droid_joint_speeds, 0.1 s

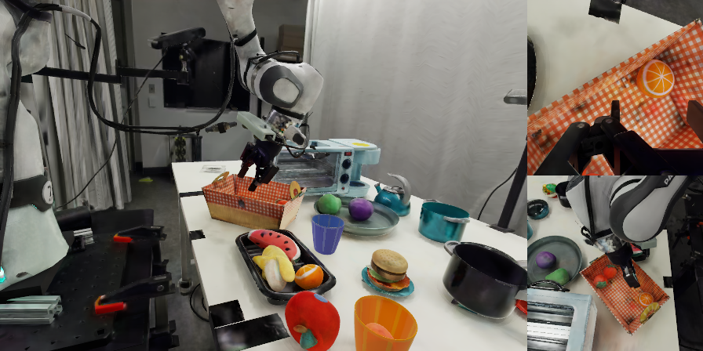R joints -6 27 23 -120 11 126 -7, 447 210 124, -42 23 -88, -19 93 33, 65. Camera 216 -486 349, 36 89 -27, 93 -36 5

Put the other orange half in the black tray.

[-0.01, 0.08, 0.04, 0.01, 0.06, 0.07, -0.08, 0.27]
